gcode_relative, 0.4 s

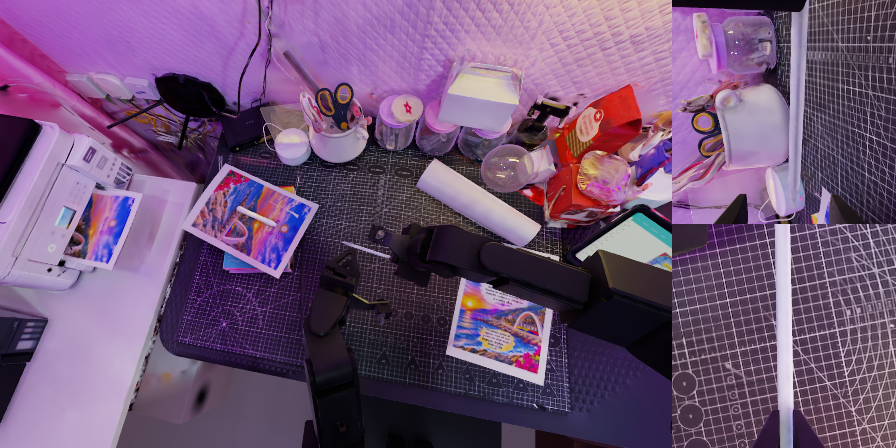R 391 148 156, 8 41 -91, 98 -19 -1, 5. L 375 239 166, 88 -16 -44, -44 7 -90, 35. Camera 232 195 828, 30 12 -94, 15 -99 -8

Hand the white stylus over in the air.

T1 G91 G1 X3.1 Y8.8 Z-0.2 A-0.1 B-0.3 C0.6 S0.0
T2 G91 G1 X-0.2 Y-1.9 Z0.0 A-0.5 B-0.7 C0.3 S35.4
